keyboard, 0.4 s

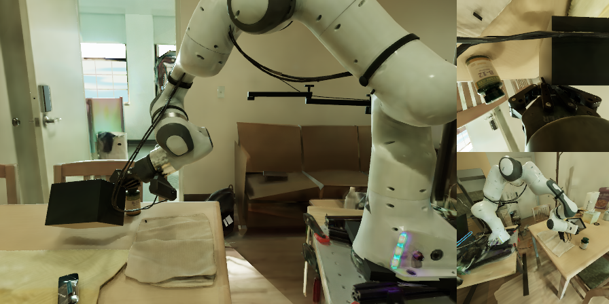R -357 310 846, -88 47 -4, -22 -49 -84, 3. Camera 434, 0 22 98, 100 -2 0

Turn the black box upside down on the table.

> a13 f9 s21 k33 e6 l6 x2
